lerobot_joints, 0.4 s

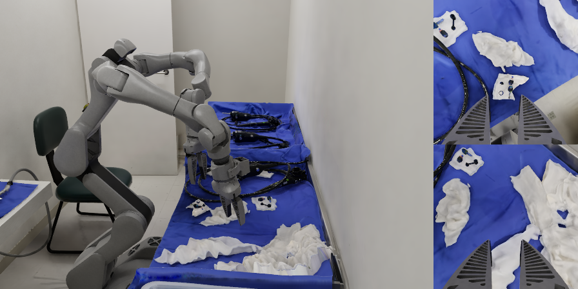R joints 75 -67 -151 -78 58 -32 49, 527 -480 116, 19 19 -96, 69 -72 0, 60. L joints -50 -6 107 -82 -175 31 63, 362 -211 133, 6 -12 -99, -50 -86 7, 61. Camera 577 -1711 835, -9 94 -34, 100 9 0
{"right_j1.pos": 75.0, "right_j2.pos": -66.6, "right_j3.pos": -150.7, "right_j4.pos": -78.3, "right_j5.pos": 57.7, "right_j6.pos": -31.6, "right_j7.pos": 48.8, "right_grip.pos": 50, "left_j1.pos": -49.9, "left_j2.pos": -6.2, "left_j3.pos": 106.7, "left_j4.pos": -81.8, "left_j5.pos": -175.1, "left_j6.pos": 30.6, "left_j7.pos": 63.4, "left_grip.pos": 51}

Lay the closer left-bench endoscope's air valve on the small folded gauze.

{"done": true}
